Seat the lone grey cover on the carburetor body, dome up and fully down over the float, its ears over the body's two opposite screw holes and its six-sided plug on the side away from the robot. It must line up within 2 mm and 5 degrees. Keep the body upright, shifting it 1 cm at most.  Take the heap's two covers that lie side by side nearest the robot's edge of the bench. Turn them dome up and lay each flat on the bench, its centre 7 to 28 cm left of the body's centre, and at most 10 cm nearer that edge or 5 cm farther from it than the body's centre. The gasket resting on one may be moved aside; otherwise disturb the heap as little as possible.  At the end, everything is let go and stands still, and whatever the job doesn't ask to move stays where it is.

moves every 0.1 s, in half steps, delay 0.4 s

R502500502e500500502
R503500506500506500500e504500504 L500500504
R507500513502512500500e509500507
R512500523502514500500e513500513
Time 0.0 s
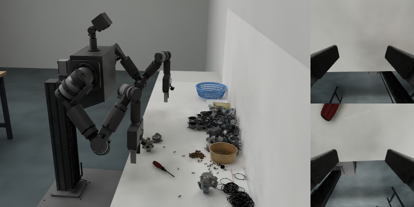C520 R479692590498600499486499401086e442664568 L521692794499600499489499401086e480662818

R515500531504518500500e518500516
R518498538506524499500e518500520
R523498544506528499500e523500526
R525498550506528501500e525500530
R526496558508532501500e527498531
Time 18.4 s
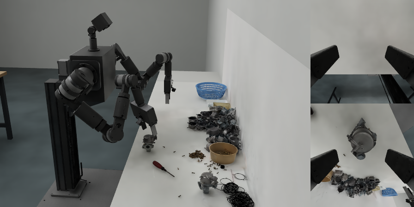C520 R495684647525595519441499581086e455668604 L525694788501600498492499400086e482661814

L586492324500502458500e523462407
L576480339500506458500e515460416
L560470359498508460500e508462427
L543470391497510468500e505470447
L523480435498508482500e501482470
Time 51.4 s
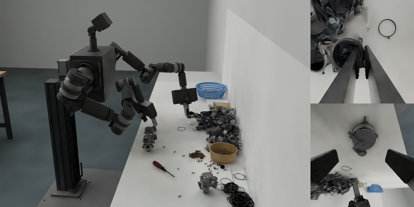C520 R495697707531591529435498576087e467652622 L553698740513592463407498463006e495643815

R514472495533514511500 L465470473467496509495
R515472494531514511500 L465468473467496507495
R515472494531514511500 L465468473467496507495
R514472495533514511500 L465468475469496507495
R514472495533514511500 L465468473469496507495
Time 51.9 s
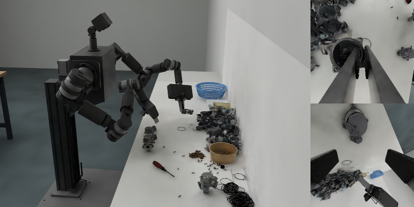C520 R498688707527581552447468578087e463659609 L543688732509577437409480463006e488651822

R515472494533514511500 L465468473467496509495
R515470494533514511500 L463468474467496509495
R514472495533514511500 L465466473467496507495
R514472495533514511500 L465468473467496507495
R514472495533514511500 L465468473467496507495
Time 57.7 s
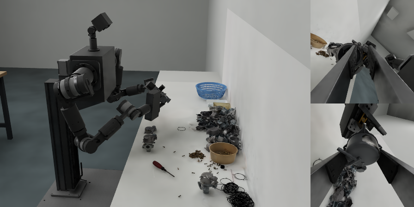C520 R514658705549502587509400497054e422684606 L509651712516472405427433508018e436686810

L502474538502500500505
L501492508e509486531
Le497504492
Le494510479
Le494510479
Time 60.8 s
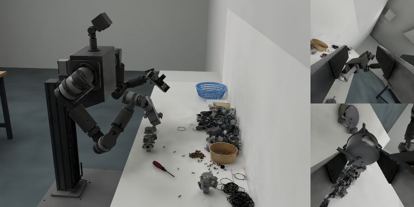C520 R502682694522559578462432562054e448669588 L510640729514472405426433509050e440680829

R491522489479488490490e512494515
R491522489479490490490
R491522489479488490490
R489522489479488490490
R489522489479488490490
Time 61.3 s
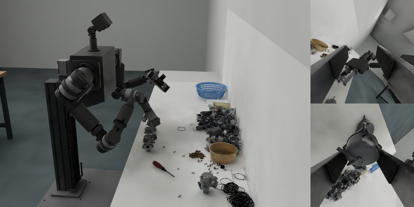C520 R499689691521572566449450570054e453666589 L510640729514472405426433509050e440680828

R491524489477488490490
R493522489477488490490
R491522491479488490490e506500523
R491522491479488490490e503504526
R491524491479488490490
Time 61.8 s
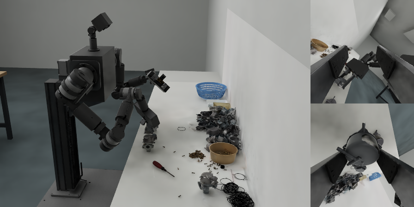C520 R497695688521583552437470572054e457663592 L510640729514472405426433509050e440680828

R493526493479490490490
R497524494479490488490
R498524498487492493490
R498526500
R500520500
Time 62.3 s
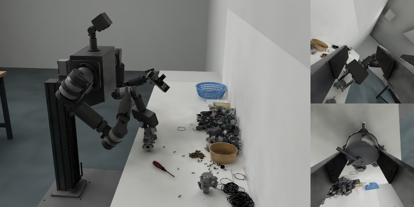C520 R494702685524590537427491568054e460662597 L510640729514472405426433509050e440680828

R500516500e486516501
R500510500e486514503
R498506500
R500502500500500500516
R500500500500500500516
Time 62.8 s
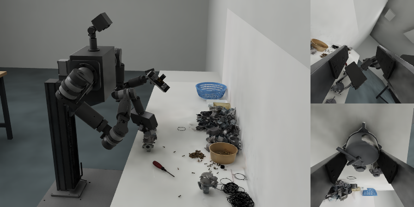C520 R494708685526591531424500565054e460662600 L510640729514472405426433509050e440680828

R500500500500500500509
hold
hold
hold
R500484500500500500511
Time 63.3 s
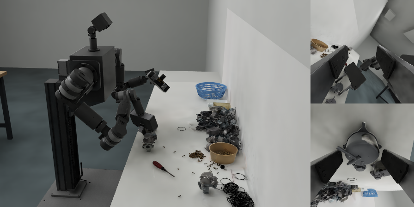C520 R494709684526591531424500565071e459663600 L510640729514472405426433509050e440680828

R500470500500500500511
R500452500500500500509
R500436500500500500506
R500426502
R500420502e521478532
R500454502e508494523
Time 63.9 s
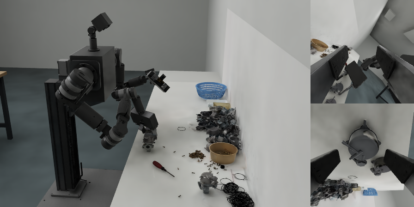C520 R494704684527591530424500565083e460662601 L510640729514472405426433509050e440680828

R500488504
hold
hold
hold
hold
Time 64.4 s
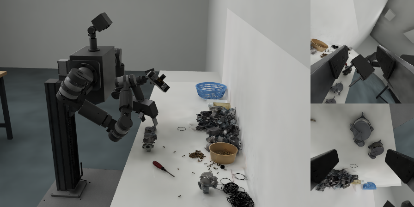C520 R494688685527591531424500565086e465657607 L510640729514472405426433509050e440680828

hold
hold
hold
hold
hold
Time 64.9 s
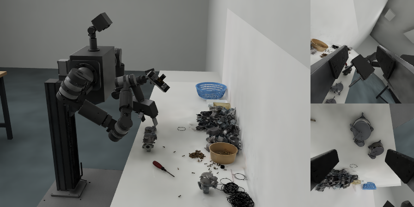C520 R494688685527591531424500565086e465657607 L510640729514472405426433509050e440680828

hold
hold
hold
hold
hold
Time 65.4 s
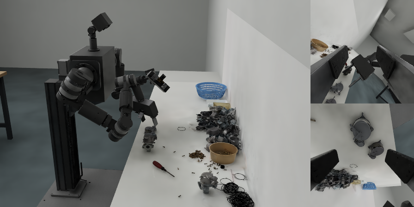C520 R494688685527591531424500565086e465657607 L510640729514472405426433509050e440680828

done
